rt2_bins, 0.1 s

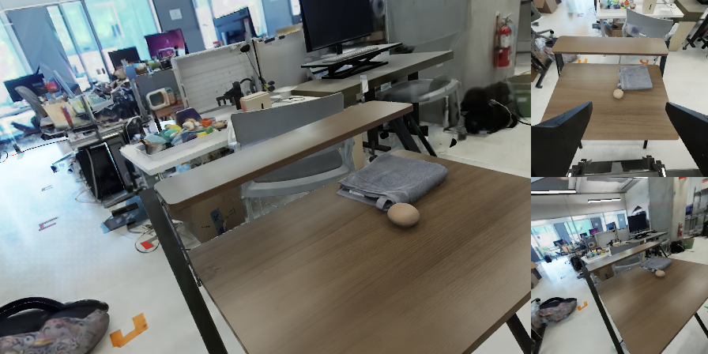R 369 -1 358, 77 -1 -64, 0 -100 2, 86. Camera 193 428 372, 84 -37 -40, -48 -85 -21

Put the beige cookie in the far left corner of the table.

0 138 129 109 128 122 128 1
